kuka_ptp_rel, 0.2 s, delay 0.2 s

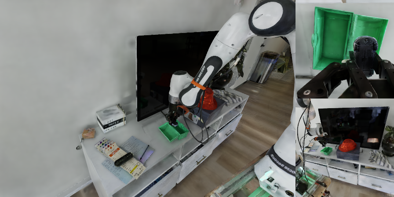R joints 2 29 12 -131 -22 160 24, 147 -487 118, -2 1 -100, 98 18 -2, 32. Camera 644 51 731, -42 -74 -53, -89 46 5

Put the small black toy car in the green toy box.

PTP_REL {A1 -1.46, A2 -0.30, A3 -0.12, A4 -0.70, A5 0.24, A6 0.38, A7 -0.47}
GRIP(0.0)
